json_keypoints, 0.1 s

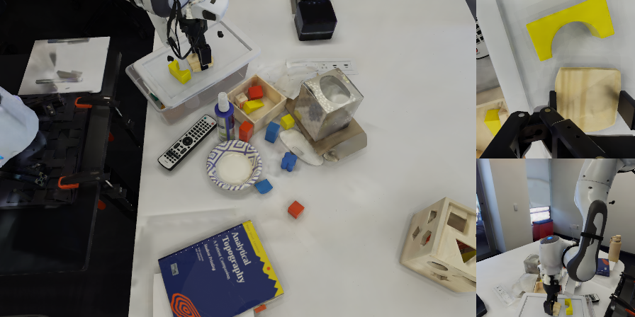R 427 260 126, -1 0 -100, -35 93 0, 64. Camera 493 -391 783, 3 44 -90, 100 -8 -1
{"arm": {"points": [428.0, 260.4, 245.7, 442.1, 221.2, 125.6, 412.4, 299.6, 125.8]}}

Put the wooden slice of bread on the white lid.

{"arm": {"points": [429.3, 261.0, 245.0, 436.5, 240.8, 124.9, 421.0, 281.5, 125.0]}}
